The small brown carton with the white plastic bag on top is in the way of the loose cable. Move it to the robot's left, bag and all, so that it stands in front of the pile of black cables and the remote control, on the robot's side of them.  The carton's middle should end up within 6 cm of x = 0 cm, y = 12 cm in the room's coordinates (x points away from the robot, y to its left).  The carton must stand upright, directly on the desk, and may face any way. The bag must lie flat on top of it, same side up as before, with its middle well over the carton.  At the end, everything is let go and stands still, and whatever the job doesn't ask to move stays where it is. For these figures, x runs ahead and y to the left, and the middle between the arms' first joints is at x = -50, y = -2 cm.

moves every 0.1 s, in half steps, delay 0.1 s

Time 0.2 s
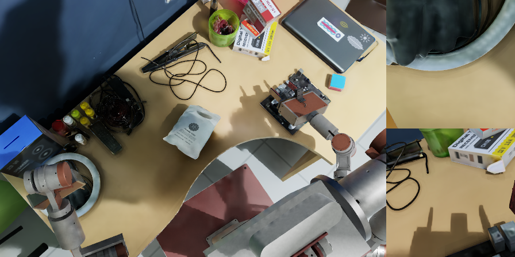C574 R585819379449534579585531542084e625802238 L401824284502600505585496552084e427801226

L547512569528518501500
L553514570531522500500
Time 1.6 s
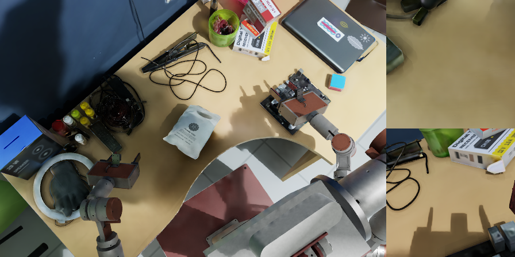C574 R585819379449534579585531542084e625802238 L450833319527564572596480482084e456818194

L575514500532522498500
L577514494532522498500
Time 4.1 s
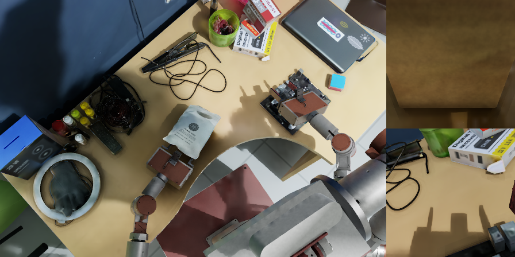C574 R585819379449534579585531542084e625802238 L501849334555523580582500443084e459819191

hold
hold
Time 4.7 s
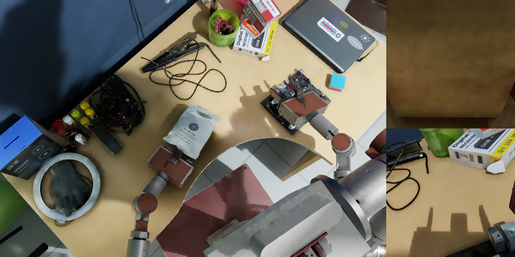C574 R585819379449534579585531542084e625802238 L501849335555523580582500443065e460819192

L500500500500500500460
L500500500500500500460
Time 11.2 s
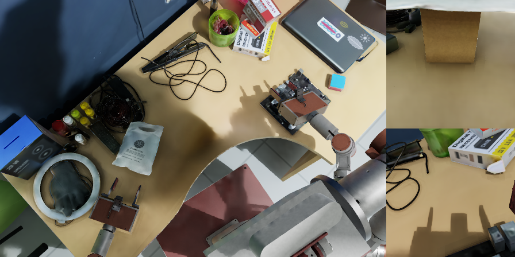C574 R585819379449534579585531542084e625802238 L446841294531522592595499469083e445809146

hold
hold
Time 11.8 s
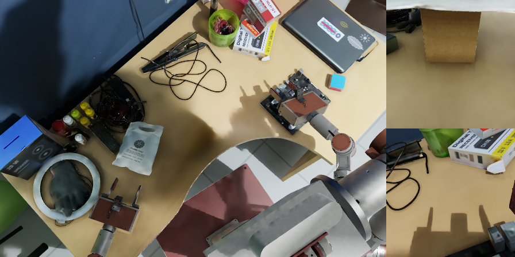C574 R585819379449534579585531542084e625802238 L446841294531523592595499469083e445809146

hold
hold
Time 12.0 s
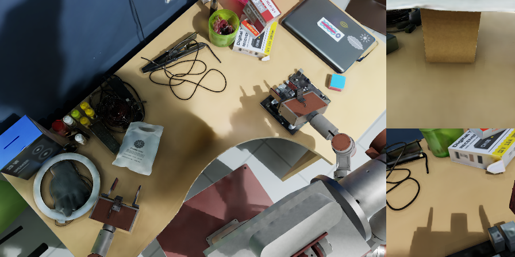C574 R585819379449534579585531542084e625802238 L446841294531523592595499469083e445809146

done
